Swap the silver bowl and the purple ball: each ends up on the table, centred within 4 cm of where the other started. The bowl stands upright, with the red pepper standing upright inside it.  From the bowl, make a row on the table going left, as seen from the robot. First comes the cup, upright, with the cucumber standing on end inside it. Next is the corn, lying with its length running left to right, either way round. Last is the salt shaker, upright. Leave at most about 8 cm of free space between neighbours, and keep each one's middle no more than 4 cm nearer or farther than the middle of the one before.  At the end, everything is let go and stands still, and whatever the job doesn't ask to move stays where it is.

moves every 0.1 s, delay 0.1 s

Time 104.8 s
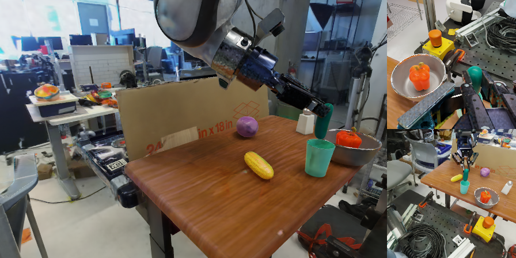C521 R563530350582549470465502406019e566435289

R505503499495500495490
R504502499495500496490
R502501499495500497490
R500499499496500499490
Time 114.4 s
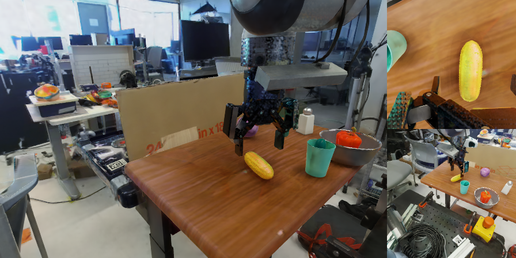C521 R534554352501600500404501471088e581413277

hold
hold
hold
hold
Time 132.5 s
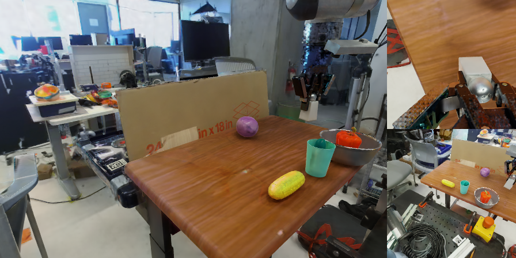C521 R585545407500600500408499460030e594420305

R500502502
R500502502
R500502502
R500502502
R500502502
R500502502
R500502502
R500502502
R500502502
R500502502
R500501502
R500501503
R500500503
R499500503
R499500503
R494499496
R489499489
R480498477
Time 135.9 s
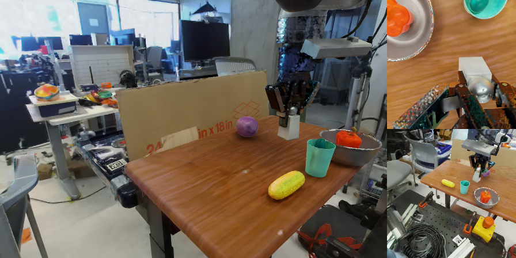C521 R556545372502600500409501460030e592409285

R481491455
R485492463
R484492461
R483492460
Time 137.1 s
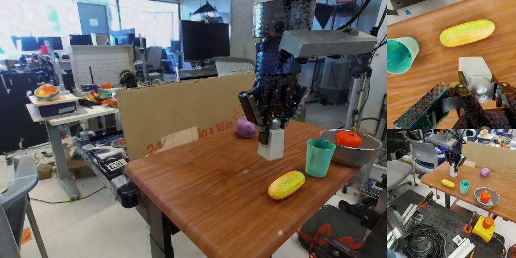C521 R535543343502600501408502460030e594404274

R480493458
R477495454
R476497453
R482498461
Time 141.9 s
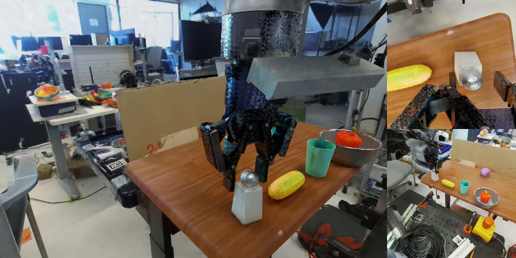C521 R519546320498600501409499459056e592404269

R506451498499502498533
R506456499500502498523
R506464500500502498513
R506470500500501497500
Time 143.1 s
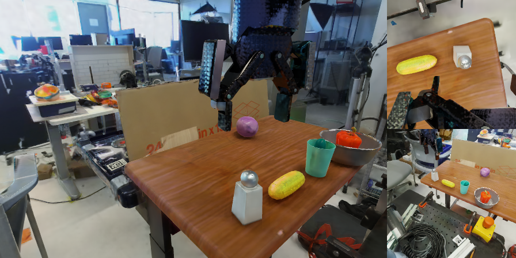C521 R521528319499600499409499460089e607398268

R498498503
R498499503
R498500502
hold
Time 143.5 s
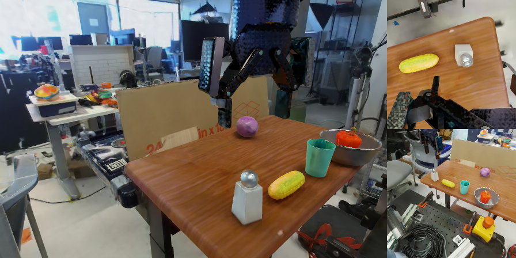C521 R521527319500600500408500460089e607398268

R499502501
R500502501
R500502501
R500502501
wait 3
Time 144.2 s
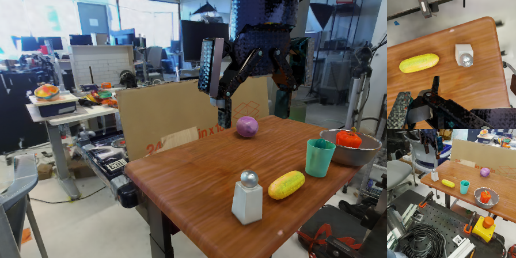C521 R521528319500600500408500460089e606398268

hold
hold
hold
hold
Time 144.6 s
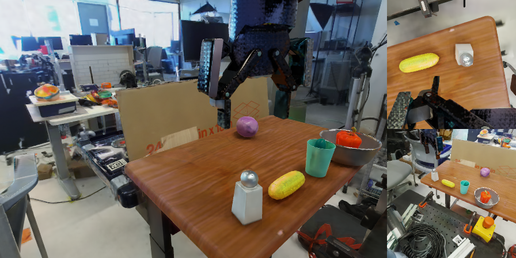C521 R521528319500600500408500460089e606398268

hold
hold
hold
hold
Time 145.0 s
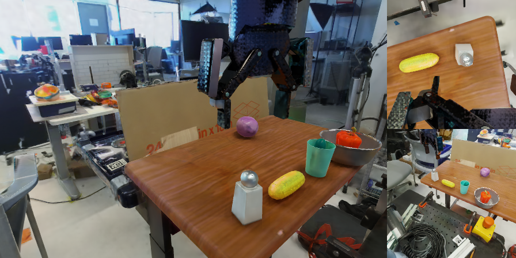C521 R521528319500600500408500460089e606398268

hold
hold
hold
hold
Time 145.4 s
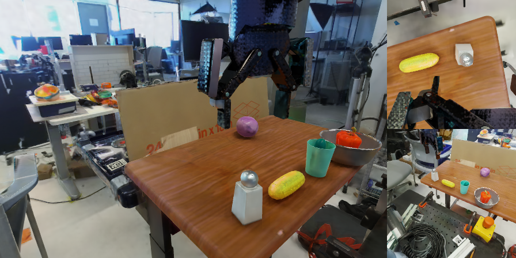C521 R521528319500600500408500460089e606398268

done
